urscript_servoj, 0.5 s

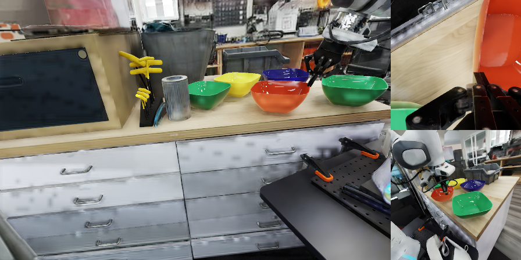R joints -6 -31 -13 -168 18 146 16, 356 -66 103, 23 24 -94, 73 60 33, 2. Camera -102 584 311, 82 -33 -47, -41 -91 -8
servoj([-0.1078, -0.5419, -0.2344, -2.9289, 0.3124, 2.5500, 0.2799])
rq_move(249)

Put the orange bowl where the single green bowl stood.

servoj([-0.1083, -0.5000, -0.2421, -2.9285, 0.3179, 2.6121, 0.2545])
rq_move(255)
